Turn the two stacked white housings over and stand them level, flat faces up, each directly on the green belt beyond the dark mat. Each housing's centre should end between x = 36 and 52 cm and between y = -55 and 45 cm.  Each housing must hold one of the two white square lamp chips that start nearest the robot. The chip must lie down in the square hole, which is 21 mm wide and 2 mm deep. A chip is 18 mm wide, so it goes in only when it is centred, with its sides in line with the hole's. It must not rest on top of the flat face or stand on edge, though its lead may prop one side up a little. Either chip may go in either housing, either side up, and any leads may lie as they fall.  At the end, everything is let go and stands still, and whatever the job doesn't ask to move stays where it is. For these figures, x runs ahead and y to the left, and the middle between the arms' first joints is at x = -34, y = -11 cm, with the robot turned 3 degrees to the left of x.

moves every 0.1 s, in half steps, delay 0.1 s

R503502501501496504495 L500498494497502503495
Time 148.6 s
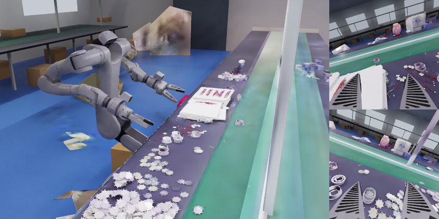C519 R481659631588538471482469407119e336621704 L525658752587538468457526413119e409596848

R504506501500492506495 L499496485494504508495
R513508502500482513492 L498492469485506518492
R520514503502474518492 L497488456478508523492e477526489
R529512505502468523492 L498482446473512526492e485540486
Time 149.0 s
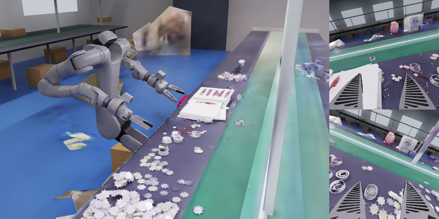C519 R482663632586547481496469405107e340631693 L524658747581544461451512413107e409598848

R533512503502464523492 L498478441471512532492
R537508502500460523492 L500474439471514532492
R536512500500460525492 L501474436471514532492
R535512498499462528492 L504478439471514532492
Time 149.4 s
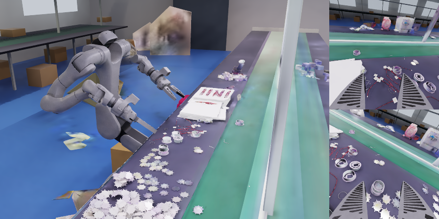C519 R487668634577563505527474407095e354646661 L522655734564552444445480419094e414603847

R534512494499462528492 L507480442473514531492
R533512492499462526492 L505480443473514531492e586480510
R530514489499462526492e582434348 L503480442473514531492
R529516492499462526492e580416359 L505480441471512532495
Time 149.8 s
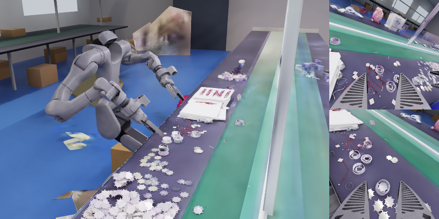C519 R492673636559576526555486418081e371643629 L521652722545552428446452431080e429602849

R529516486497462527492 L502482440472512533500
R529518486496466525492 L504480439471512532500
R532514482496472518492 L504478439471514532500
R530514483498482511493e553436447 L505478441471514532500
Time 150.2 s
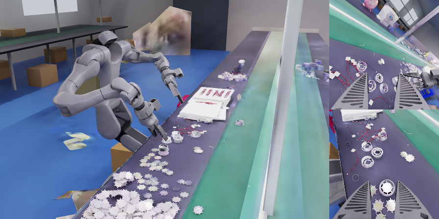C519 R495680637535585538575499434068e385629610 L519649709525544414456426449079e446597847

R528514488498488505500e533446463 L508478444471512532500
R517512483496494501500 L507478442471512532500
R512506492 L510476444473512531500e599458456
R506504498 L512474443473512531500e595490456
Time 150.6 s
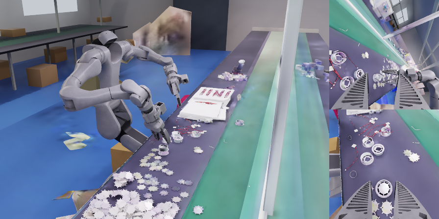C519 R498683635530586540579501439064e391622605 L516649697507529405475408470079e462594842

Re495482491 L522456441471512525500
Re494478489 L523440433465514527500e555618457
R502498493 L519432421460514531500e551644442
L511432418458514532500
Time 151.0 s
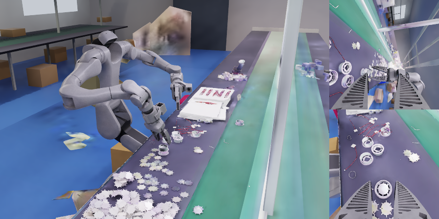C519 R498684635531586540579500439064e391621604 L517646687495511401496401490079e475606833

L507452430463514532500
L505462441468512530500
L505464447473510526500
L502474463481506517500
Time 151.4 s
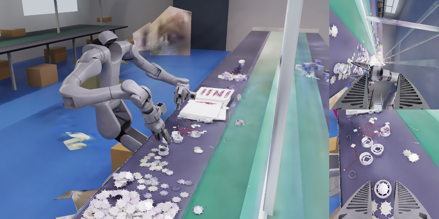C519 R499684635531586540579500439064e391621604 L517641676487490401515401508079e482622821

L502480476485504512500
Re496490495 L502488489492502507500
Re496490495 L501496496
hold
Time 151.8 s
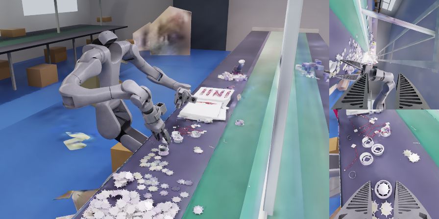C519 R499684635531586540579500439064e391620603 L518638672486481403523404515079e484627814

hold
hold
R499510503
R499520503
R495532504
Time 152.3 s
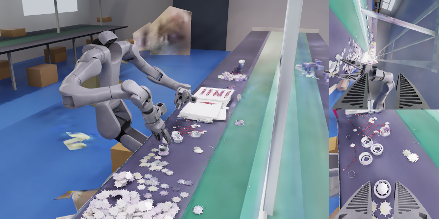C519 R499685635531586540579500439064e391620603 L518638672486481403523404515079e484627814

R497538503
R497530503
R498520501
R498512501
